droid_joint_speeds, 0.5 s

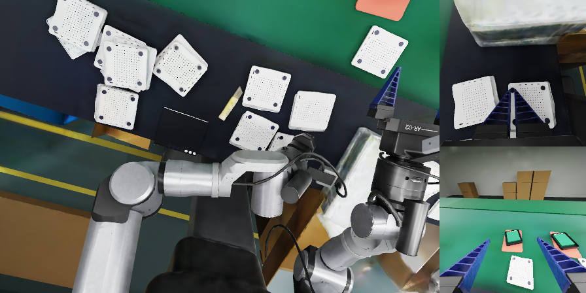R joints -11 -10 -3 -115 -18 43 -96, 538 -216 231, 95 15 -27, 16 -99 0, 103. L joints -47 14 -62 -88 46 59 108, 262 -165 39, 0 -57 -82, -100 0 0, 10. Camera 544 185 767, -43 -15 -89, 32 -95 0

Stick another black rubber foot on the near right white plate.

[0.00, 0.00, 0.00, 0.00, 0.00, 0.00, 0.00, 0.00, -0.06, 0.02, -0.11, 0.09, 0.05, -0.13, -0.03, 0.98]
